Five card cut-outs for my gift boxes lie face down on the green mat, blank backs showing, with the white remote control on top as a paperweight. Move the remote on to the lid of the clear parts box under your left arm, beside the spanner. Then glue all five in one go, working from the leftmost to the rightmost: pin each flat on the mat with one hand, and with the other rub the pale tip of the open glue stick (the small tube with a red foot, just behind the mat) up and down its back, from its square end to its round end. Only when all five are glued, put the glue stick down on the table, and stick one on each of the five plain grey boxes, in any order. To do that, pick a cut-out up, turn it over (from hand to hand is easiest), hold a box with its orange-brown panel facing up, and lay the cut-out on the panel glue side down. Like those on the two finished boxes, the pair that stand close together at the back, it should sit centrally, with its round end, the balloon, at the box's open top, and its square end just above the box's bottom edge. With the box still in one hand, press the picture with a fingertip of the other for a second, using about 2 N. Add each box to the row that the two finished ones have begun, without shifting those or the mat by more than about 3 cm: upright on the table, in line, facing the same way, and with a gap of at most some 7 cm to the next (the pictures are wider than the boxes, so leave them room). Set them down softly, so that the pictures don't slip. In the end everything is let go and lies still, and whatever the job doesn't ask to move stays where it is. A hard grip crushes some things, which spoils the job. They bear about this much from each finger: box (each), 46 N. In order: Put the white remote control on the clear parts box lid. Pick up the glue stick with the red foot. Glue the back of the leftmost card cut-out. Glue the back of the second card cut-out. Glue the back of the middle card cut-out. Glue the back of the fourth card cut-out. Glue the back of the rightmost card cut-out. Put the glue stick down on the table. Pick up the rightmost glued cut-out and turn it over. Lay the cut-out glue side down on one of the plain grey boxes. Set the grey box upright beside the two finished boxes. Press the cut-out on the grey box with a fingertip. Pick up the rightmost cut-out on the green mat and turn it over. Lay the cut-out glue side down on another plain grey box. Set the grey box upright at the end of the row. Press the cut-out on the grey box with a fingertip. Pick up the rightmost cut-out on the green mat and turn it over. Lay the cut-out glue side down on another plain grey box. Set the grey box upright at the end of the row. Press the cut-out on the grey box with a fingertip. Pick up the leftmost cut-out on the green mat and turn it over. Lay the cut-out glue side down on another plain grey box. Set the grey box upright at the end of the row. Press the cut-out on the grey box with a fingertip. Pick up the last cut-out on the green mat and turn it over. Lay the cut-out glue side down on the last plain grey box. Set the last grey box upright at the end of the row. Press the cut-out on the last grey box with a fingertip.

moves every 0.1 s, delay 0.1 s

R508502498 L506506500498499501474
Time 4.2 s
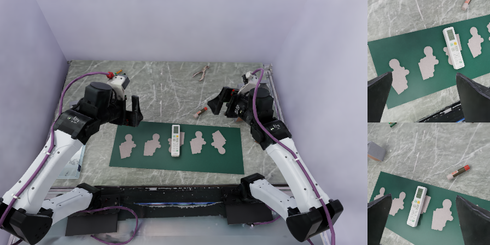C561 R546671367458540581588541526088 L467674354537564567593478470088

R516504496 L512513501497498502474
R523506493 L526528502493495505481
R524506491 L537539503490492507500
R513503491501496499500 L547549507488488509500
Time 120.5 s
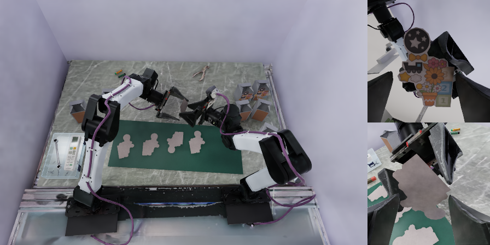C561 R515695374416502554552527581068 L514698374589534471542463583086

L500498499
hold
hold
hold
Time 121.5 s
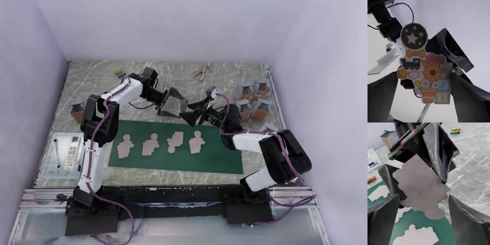C561 R515695374416503554552527581068 L514697374589534471541462583073

L500501500499500500494
L500501500499500500494
L500501500499500500504
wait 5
R501500500500500500520
R501500500500500500520
R501500500500500500517
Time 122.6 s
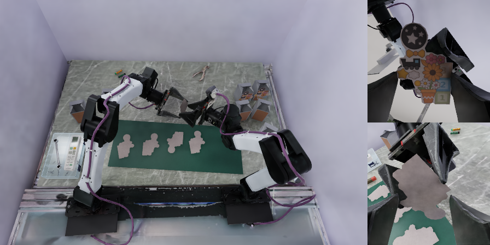C561 R515695374416503554552527581078 L514697374589534471541462583073

hold
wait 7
R503500497
R507500495
R517500490
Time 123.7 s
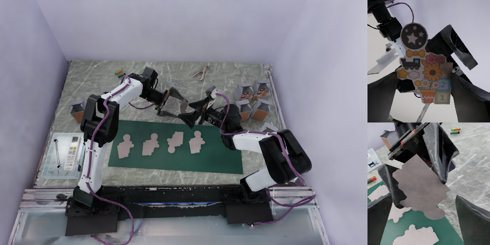C561 R515695374416503554552527581087 L514697374589534471541462583073

R525499485499500500500
R539496486497504498500
R546495488495506496500
R557500497488513492500
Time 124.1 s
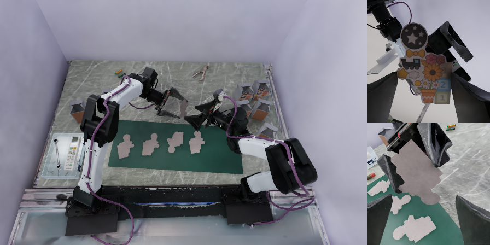C561 R524695372418504557556528578087 L514697374589534471541462583073

R564509503482517488500
R571518509475522484500
R575518514471525483500
R578517516470527482500
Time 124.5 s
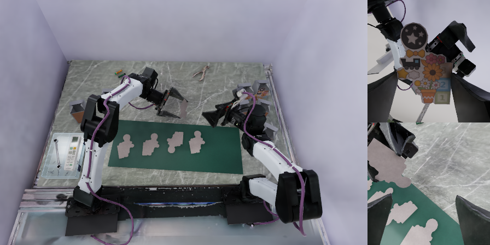C561 R545692375432517571573531561087 L514697374589534471541462583073

R581520514469529481500
R582522512468530481500
R584523511467531481500
R586521511468532481500
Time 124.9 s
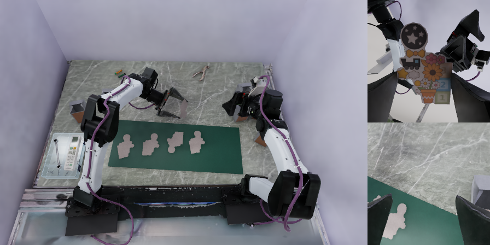C561 R569694383461545580591529528087 L514697374589534471541462583073

R587516510470532481500
R584515509472531481500
R581514508473530482500
R568515506478524484500
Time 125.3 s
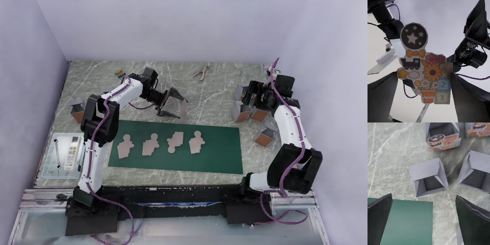C561 R590697388490568573598519496087 L514697374589534471541462583073

R556516504482520487500
R538514499488514491500
R525510499492509494500
R515503499496505496500
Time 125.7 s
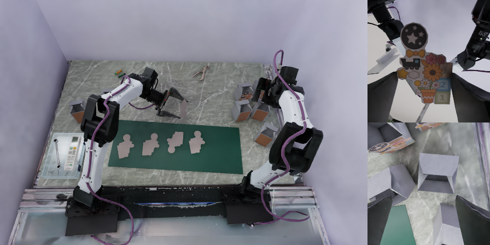C561 R607703392512581558596504474087 L514697374589534471541462583073

R510497501499504497500
R508494501500503497500
R508493501501503498500
R507493501501502498500
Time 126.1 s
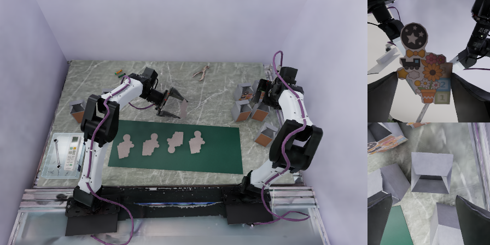C561 R609705391515582554596501471087 L514697374589534471541462583073

R506493501
R506494501
R504495501
R502498500
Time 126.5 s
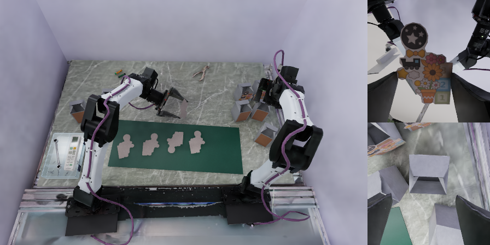C561 R610704392517582555595500470087 L514697374589534471541462583073

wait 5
R500504501
R501508503
R502516506
R504525510
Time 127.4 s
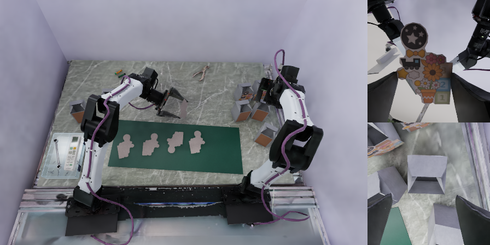C561 R611704392518582555595499470087 L514697374589534471541462583073

R505534512500501500500
R505538512
R504536510
R503524507
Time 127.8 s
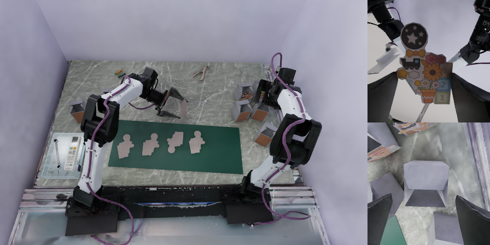C561 R612710394518582554595499470087 L514697374589534471541462583073

R503519506
R503517506
R503520505
R502523502
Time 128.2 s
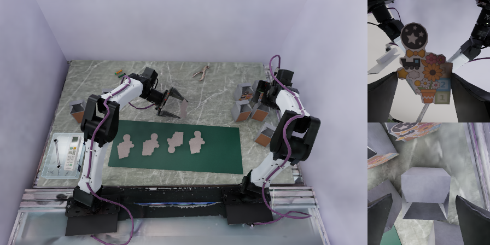C561 R613715398518581555595499469087 L514697374589534471541462583073

R501522501
R501519501
R501518501
R501518501499501500500
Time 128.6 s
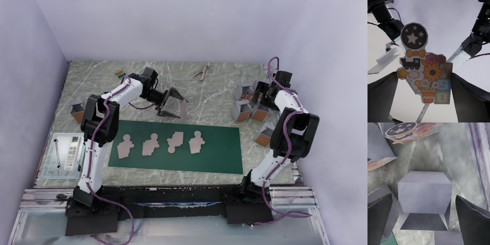C561 R613718399518581555595499469087 L514697374589534471541462583073

R501517499
R500515498
R499512497
R499510497
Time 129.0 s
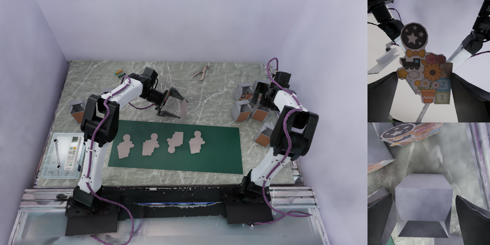C561 R614720400519581555595499469087 L514697374589534471541462583073

R499510497
R499510496
R499509497
R499507498
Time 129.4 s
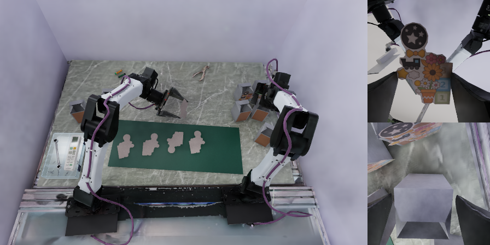C561 R614721399519582555595499469087 L514697374589534471541462583073

R500503500
hold
hold
hold
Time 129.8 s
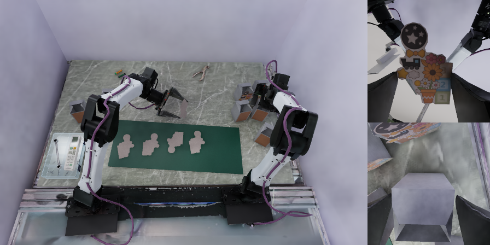C561 R614722399519582554595499468087 L514697374589534471541462583073

hold
R500500499500500500466
R500500499500500500466
R500500499500500500475
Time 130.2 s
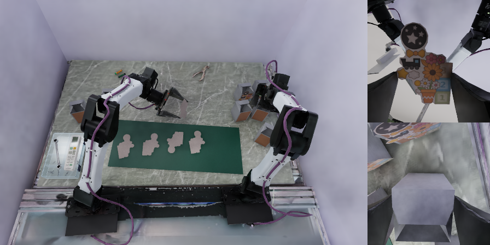C561 R614722399519582554595499468070 L514697374589534471541462583073

R499500499500500501491
R499500499500500501491
R500500499500500500491
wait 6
R501490503
R502481506
R500469500
R497457494
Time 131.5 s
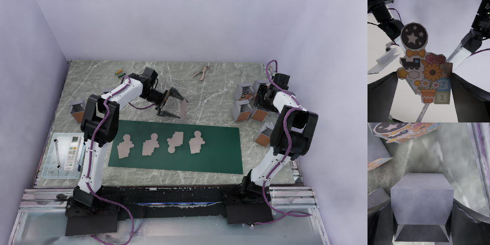C561 R614722399519582554595499468063 L514697374589534471541462583073

R497462495
R498466497
R500474503503500499490
R500481504
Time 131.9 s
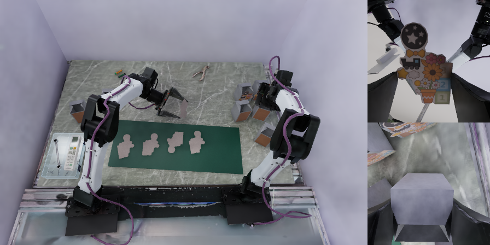C561 R613716396519583552595499468063 L514697374589534471541462583073

R503480503
R507476503503500499490
R514471499504500499490
R519468494504499499490
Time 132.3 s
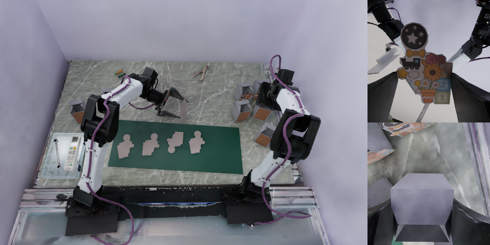C561 R614715396519584552594499467063 L514697374589534471541462583073

R519463490503498500490
R516458489503496501490
R499453490501495505490
R484452489499494509490
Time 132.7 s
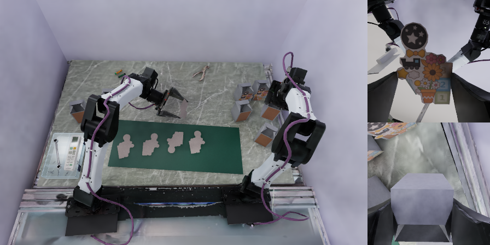C561 R621707392521583552593500463063 L514697374589534471541462583073

R460451488496494516490 L496499498505502501500
R443451485494494522490 L492497497509504502500
R427455481490495527490 L484495493518509506500
R416459478487496531490 L475495490526513509500
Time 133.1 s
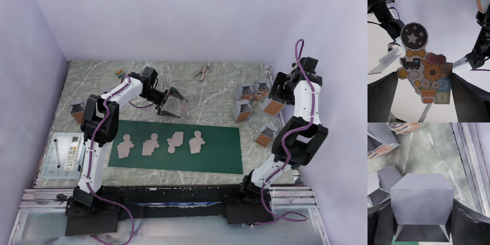C561 R616693391510585551593510465063 L514695374589535470543459580073

R410466473482498534490 L466499485535517514500
R409474470477500537490 L457503483539520518500
R408484467471502538490 L451503480543521520500
R407489464467504538490 L449495479547523521500
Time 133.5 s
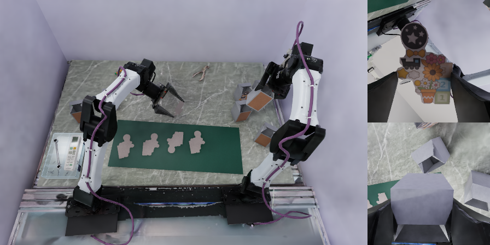C561 R593680387486589543589531465063 L508692372582550471556441558073

R406495462463505537490 L448488478550525520500
R406497462460507536490 L448484480552526520500
R409505466457509533490 L453488483550526520500
R412512469455510531490 L459494486548526521500
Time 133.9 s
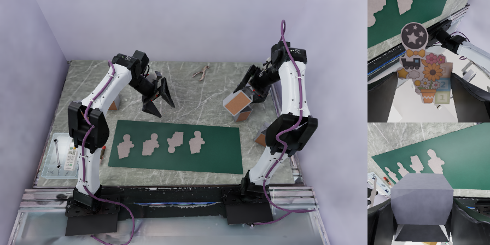C561 R568679379459590516576543451063 L497686366569571483573433515073

R416524473453511526490 L476497492546528520500
R420533475452511523490 L492497495546531519500
R426540483454512519490 L513494500546534518500
R430544488457512516490 L523492505546535517500
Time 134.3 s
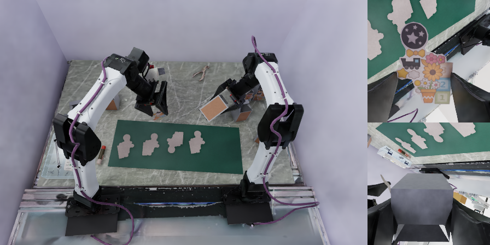C561 R545688371442580485562532429063 L493682360556583498578446469073

R439544494463511512490 L529489510545533516500
R445541496468510510490 L531485516546532514500
R457531498475508508490 L529492521541526512500
R467522498480507507490 L527501524536522511500
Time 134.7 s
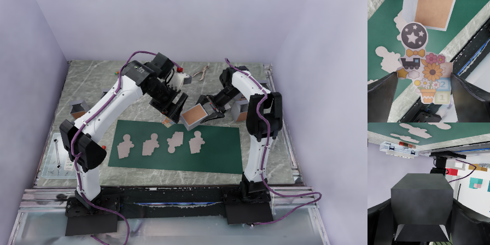C561 R528704369434567466554511417063 L505679356548587510563473427073

R478509498486505506490 L521513528527514508500
R486501497489503505490 L519521531520508506500
R490497495491502505490 L513524530514503505500
R491496493491501505490 L509524526510500504500
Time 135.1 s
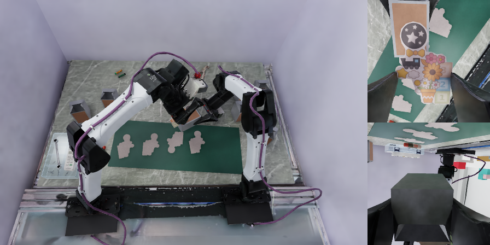C561 R523709370431563464551506414063 L513681359547586520550492414073

R492496493492501504490 L506517520509499504500
R492497493492501504490 L503510515508499503500
R493497493492500503490 L501505513508499502500
R495498493493500502490 L499505512507499503500
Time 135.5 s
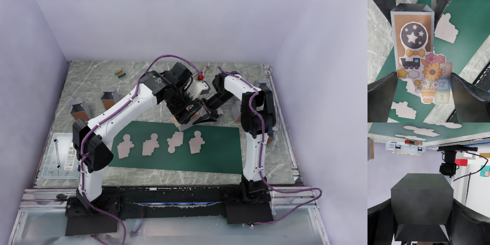C561 R522709370429560463550505413063 L515685361546586522550495413073

R498497495495500501490 L498506512506499503500
R500497498 L498504511506499503500
R501497499 L498505510505499503500
L498504507503499502500
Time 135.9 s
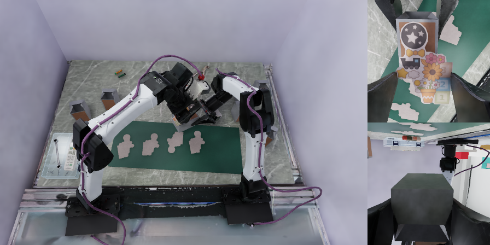C561 R521708368428557459550500413063 L515685363546586525550498413073

L499503504
L500502502
hold
hold
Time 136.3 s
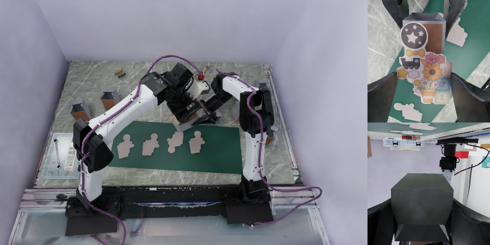C561 R521708368428557459550500413063 L515686365544586527550502414073

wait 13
L501501499
L502503500
L505507502
L507511503
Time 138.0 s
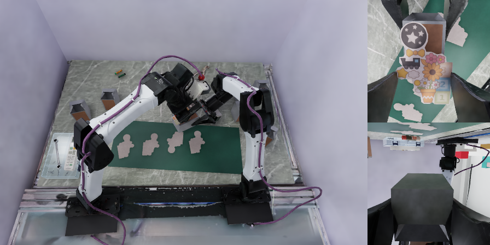C561 R521708368429557459550500413063 L515687365544586527550501414073

L510514505
L511514506
L512514505
L509510503
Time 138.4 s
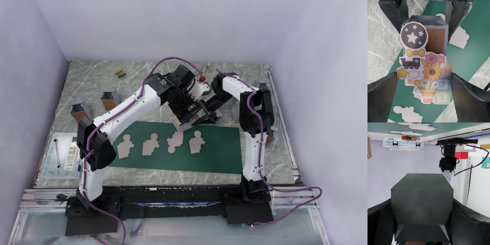C561 R521708368429557459550500413063 L516690366543586526550501414073

L509509502501501499500
L508509502
L509510503
L508510502
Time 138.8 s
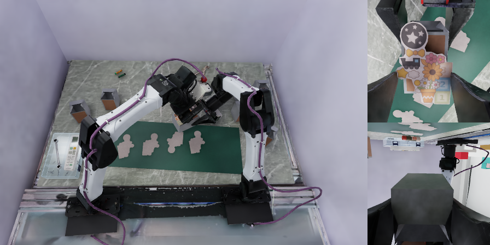C561 R521708368429557459550500413063 L518692367544586526550501413073

L507510502
L507509502
L506507501
L505506501
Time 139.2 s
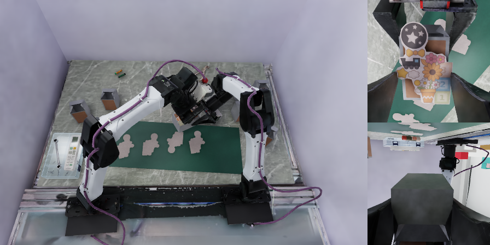C561 R521708368429557459550500413063 L519694367544586526550501413073

L504505500
L503504500
L503504500
L503504500
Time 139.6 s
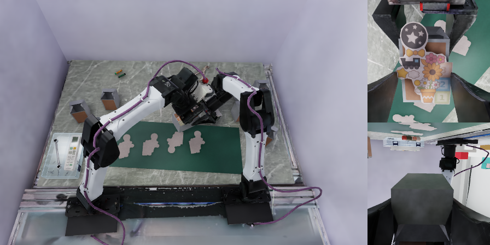C561 R521708368429557459550500413063 L519694368544586526549501413073

L503503499
L502502500
hold
hold
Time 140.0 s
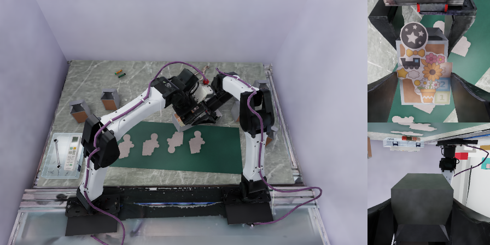C561 R521708368429557459550501413063 L520695367544586526549501413073

hold
hold
hold
hold
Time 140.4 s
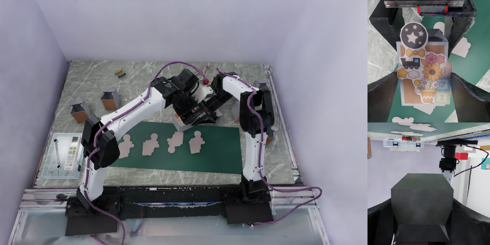C561 R521708368429557459550501413063 L520695368545586526549501413073

L499500499500500500515
L499500500500500500515
L499499500500500500513
L500498500
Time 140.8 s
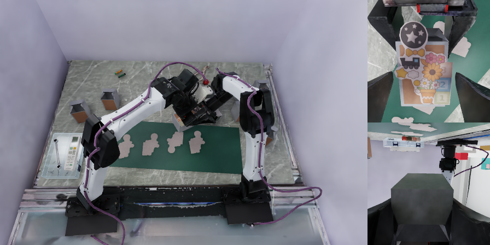C561 R521708368429557459550501413063 L520696367544586526549501413086

L500498500
L500498500
L500497500
L500498500
L500495500
L500491500
L502485501
L505479502
L507477503
L507482502
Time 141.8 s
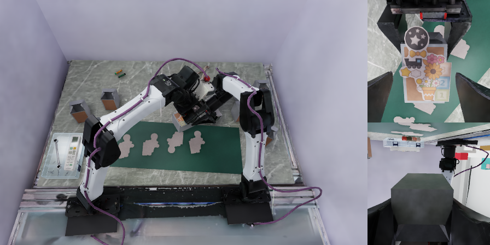C561 R521708368429557459550501413063 L522691369546584528549502413086

L504491499497500503500
L502496498497500504500
L498501496496500504460
L497502496497500503460
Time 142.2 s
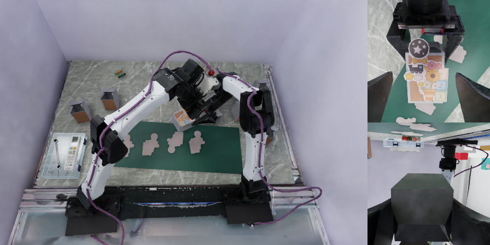C561 R521708368429557459550501413063 L525686370547584528549502413081

L496502496498499503460
L496502497498499502460
L497501498499500502460
L497501498499500501471
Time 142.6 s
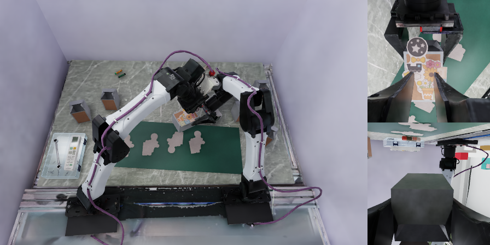C561 R521708368429557460550501413063 L524686370546585527549501413018

L498501499499500501492
hold
hold
hold
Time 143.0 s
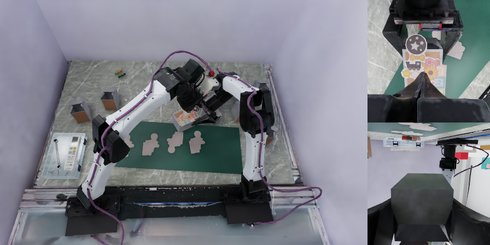C561 R521708368429557459550501413063 L524686369545585526549501413000

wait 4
L500502501
L500504501
L500507501
L501510501
L501511501
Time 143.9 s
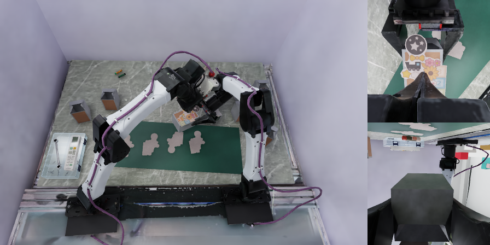C561 R521708368429557459550501413063 L524688369544586525549500413000

L501507502
L501505502502500498500
L501499502503500498500
L501495501503500497500
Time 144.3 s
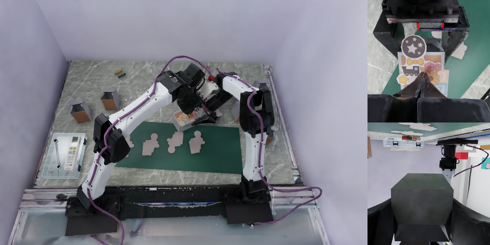C561 R521708368429557459550501413063 L524693369542587524549500413000

L501490501504500497500
L500490501503500497500
L500490501503500497500
L500490500503500497500
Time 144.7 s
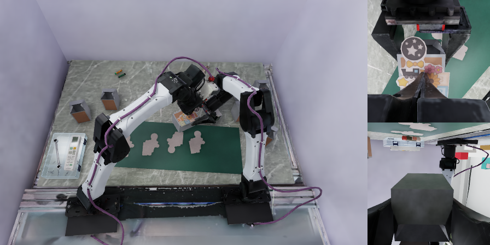C561 R521708368429557459550501413063 L524694369543587524549500413000

L500490500503500498500
L499491500503500498500
L500492501
L499496500
